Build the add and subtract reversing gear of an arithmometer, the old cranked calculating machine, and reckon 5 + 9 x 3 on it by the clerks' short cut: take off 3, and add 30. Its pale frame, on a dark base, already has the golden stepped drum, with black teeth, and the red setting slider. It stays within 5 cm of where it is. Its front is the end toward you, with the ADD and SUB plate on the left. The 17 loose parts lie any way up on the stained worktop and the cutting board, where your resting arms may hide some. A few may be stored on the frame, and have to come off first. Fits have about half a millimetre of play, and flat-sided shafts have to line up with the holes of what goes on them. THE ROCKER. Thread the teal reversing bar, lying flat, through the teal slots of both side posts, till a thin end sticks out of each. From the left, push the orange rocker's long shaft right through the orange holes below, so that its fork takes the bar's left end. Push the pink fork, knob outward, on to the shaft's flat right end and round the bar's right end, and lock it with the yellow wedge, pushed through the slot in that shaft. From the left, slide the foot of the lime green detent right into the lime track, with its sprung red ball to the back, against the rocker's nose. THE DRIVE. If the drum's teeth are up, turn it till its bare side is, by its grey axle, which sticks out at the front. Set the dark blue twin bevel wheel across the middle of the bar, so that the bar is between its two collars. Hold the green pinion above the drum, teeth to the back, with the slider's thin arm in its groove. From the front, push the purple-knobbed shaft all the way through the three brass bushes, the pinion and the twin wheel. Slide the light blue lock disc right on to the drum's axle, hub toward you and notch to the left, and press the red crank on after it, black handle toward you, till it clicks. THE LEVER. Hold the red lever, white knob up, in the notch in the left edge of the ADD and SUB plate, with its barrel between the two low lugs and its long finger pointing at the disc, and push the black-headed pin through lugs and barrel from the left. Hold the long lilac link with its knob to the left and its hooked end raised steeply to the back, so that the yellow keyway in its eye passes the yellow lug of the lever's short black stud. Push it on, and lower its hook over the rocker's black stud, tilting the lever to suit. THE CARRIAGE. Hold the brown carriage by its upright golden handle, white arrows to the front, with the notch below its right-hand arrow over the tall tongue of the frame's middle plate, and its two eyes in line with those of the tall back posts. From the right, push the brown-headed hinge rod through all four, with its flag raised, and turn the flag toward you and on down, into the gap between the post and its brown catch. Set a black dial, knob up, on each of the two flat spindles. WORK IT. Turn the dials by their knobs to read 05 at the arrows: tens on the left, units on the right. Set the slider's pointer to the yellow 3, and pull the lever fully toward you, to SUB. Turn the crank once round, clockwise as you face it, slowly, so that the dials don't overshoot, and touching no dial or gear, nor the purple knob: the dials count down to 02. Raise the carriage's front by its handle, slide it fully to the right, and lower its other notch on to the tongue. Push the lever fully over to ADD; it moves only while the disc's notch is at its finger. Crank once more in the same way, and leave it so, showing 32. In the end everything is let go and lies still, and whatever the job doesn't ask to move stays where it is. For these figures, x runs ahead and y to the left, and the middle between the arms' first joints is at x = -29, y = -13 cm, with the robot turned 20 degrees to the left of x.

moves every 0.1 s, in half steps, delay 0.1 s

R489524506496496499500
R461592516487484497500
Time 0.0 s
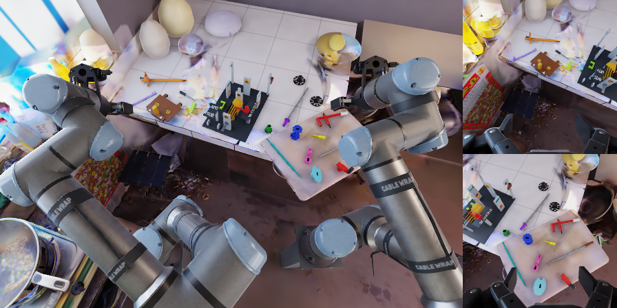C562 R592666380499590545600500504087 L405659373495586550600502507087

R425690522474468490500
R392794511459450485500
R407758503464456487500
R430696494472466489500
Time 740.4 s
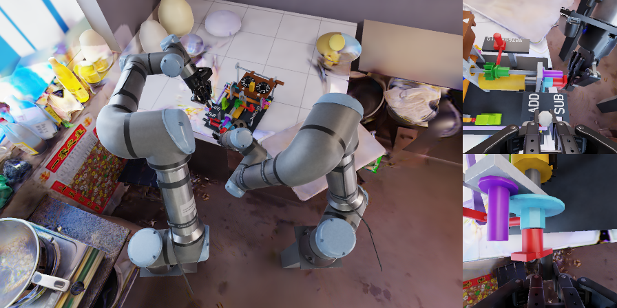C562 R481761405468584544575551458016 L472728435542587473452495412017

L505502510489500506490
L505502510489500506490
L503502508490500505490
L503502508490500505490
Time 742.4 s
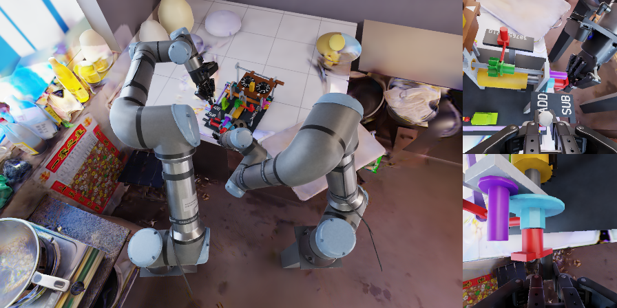C562 R481761405468584544575551458016 L474729439535585461453479414018

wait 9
R489496503 L501500501
R478494510 L500500500
R471490514 L501500501500500500514
R464484519 L501500501500500500510
R464478519 L498490506500500500510
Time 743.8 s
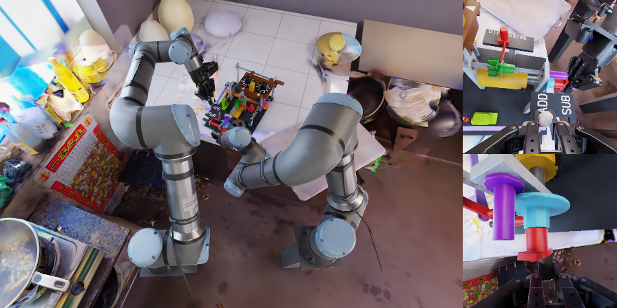C562 R480761406468584544575551458016 L474729439535585461453479414018

R464472519 L494480510500500500510
R470466516 L488470513
R474460514 L484462515
R479454511 L481460518
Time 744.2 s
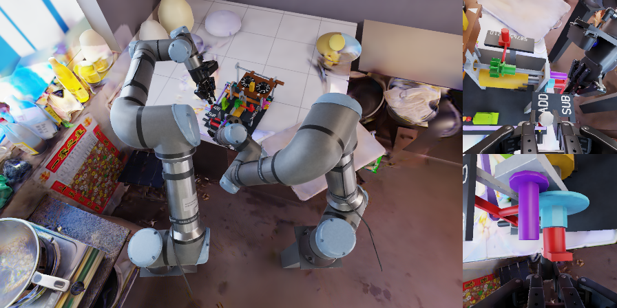C562 R475758408468584544575551458016 L474728439535585460453479414027

R484448509 L481458518
R492446506 L483456519500494500500
R497446503 L484456521500488503500
R501456501 L487464518500486503500
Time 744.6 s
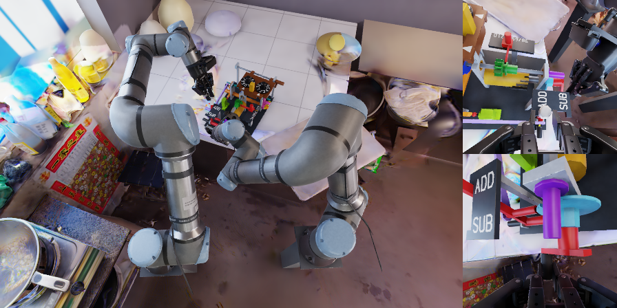C562 R473753409468584544575551458016 L473723441535585461454479414027

R508460499 L495470514499474504500
R514462496 L502476513499462504500
R521462492 L508476512498452506500
R526462489 L512478511498444506500
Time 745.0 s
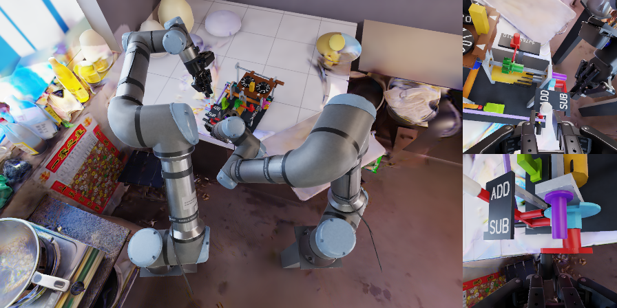C562 R474748408467584544575551458016 L472720443537585464463478410027

R532468485 L513478512496440507500
R537472482 L513478512496438507500
R540480479 L513478512496436507500
R543486479 L513478512496436507500
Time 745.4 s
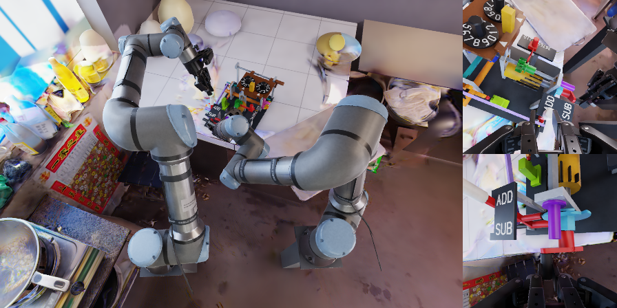C562 R477744407467583544575552458016 L474718445543586472486475404027

R544496478 L513480512498436509500
R544502478 L513480512498436509500
R540506482 L513480512498436509500
R535510485 L515478510496436507500
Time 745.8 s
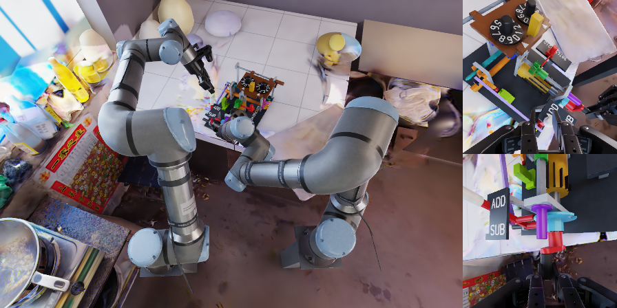C562 R481743404467583544575552458016 L476716446546587482513474404027

R528512487 L515478510498438506500
R525514490 L515478510498438506500
R521514492 L515478510498438506500
R519516493 L515480510498438509500
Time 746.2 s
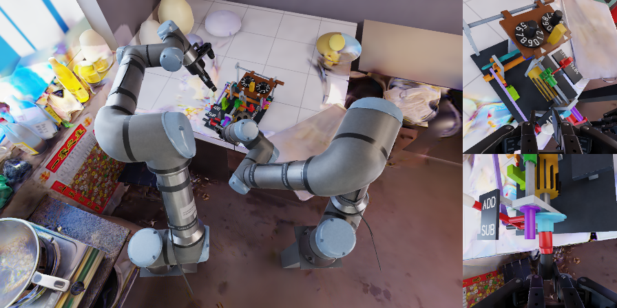C562 R485744402467584544575551458016 L477714448546588493538473412027

R517516493 L515480510498436509500
R515516495 L515480510498436509500
R514518496 L515480510496436507500
R512520495 L513478512496436507500
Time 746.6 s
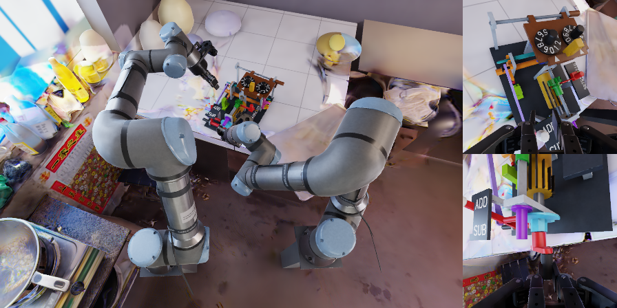C562 R487746401467584544575551458016 L479713449543590504561474425027

R511520497 L513478512496436507500
R510520498 L512478511498436509500
R507520498 L509482508498452506500
R507522498 L506486505499468504500
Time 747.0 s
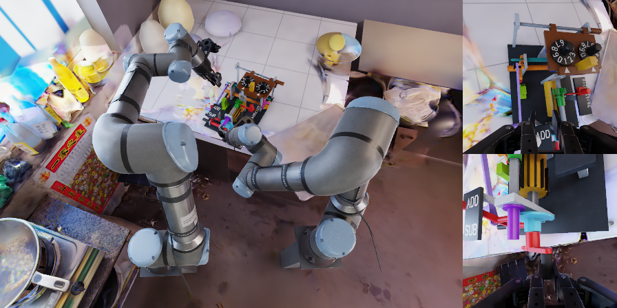C562 R488749400467584544575551458016 L481711450538592513579475444027

R506522500 L503490503500482503500
R503522500 L501492501501490501500
R501522501 L500494500
R500522503 L500494500
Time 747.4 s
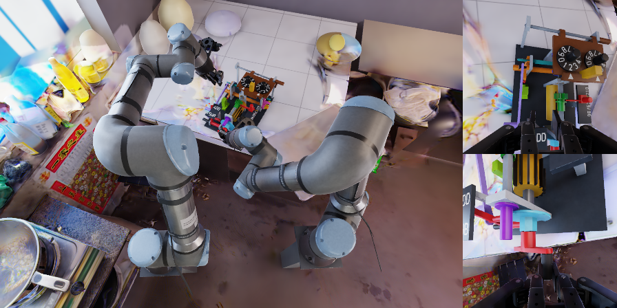C562 R488751400467584544575551458016 L482710451535592516585476453027

R497522503 L499494499
R496522504 L499496499
R493524505
R491524508
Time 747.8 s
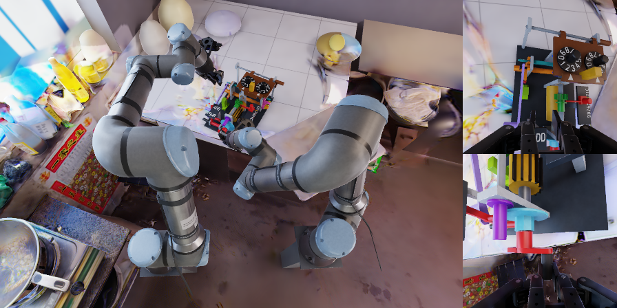C562 R488754400467584544575551458016 L482709451535592517586476454027

R488524508
R488522508
R486520509
R485516508
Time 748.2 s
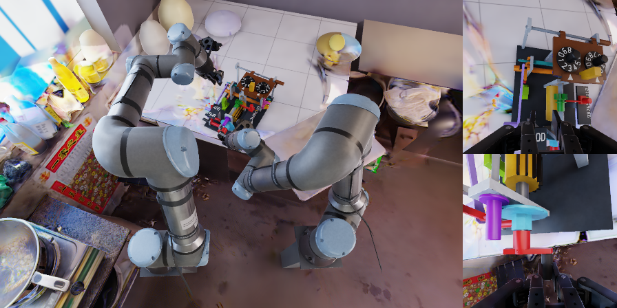C562 R487757401467584544575551458016 L482709451535592517585476454027

R485514508
R485512508
R485510508
R486508506
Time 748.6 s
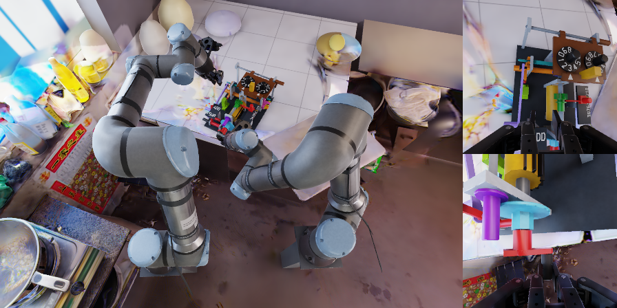C562 R485759402467584544575551458016 L482709451535592517585476454027

R489506506
R489506506
R490504505
R490504505
